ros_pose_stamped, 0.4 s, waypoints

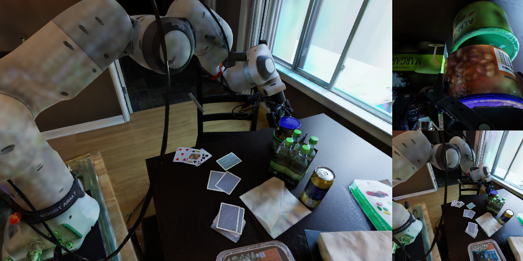R 788 -62 99, 12 -54 -83, 97 24 -2, 84. Camera 155 -425 624, 39 67 -63, 85 -53 -3
pose: {position: {x: 0.7882, y: -0.0621, z: 0.0991}, orientation: {x: 0.588, y: 0.756, z: -0.184, w: 0.222}}
gripper: {position: 0.0844}

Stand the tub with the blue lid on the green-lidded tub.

pose: {position: {x: 0.7908, y: -0.0521, z: 0.0907}, orientation: {x: 0.600, y: 0.749, z: -0.179, w: 0.219}}
gripper: {position: 0.0442}
